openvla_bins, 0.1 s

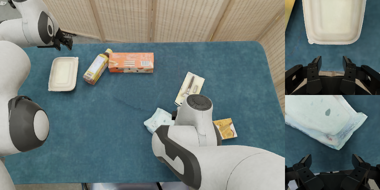R 143 220 772, -4 62 78, 99 11 -4, 85. L -388 -234 922, 1 27 96, -100 2 0, 45. Camera 867, 0 -37 -93

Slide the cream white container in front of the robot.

129 127 127 128 130 130 255 128 129 131 128 128 128 134
